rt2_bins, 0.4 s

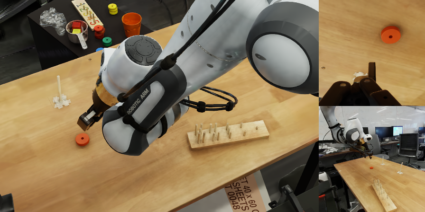R 545 270 137, 40 22 -89, -43 90 3, 56. Camera -156 437 1003, 59 -28 -76, -44 -90 0

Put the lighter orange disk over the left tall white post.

0 144 139 105 127 122 130 85
